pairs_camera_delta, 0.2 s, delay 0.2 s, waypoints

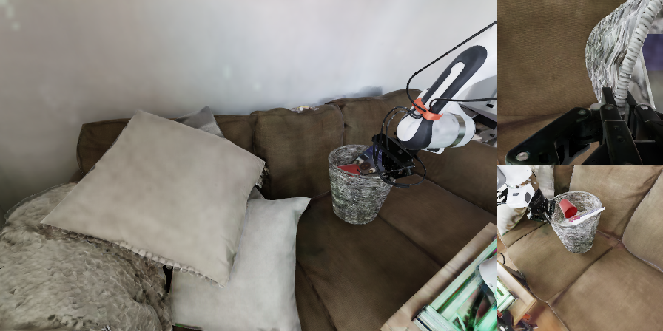R 516 48 896, -6 75 66, -27 -65 71, 11. Camera 832, 6 -83 -56

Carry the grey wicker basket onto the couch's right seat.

position x=+98 y=-48 z=+36 rotation rx=+1.3 ry=+8.7 rz=+8.1 grip=-11
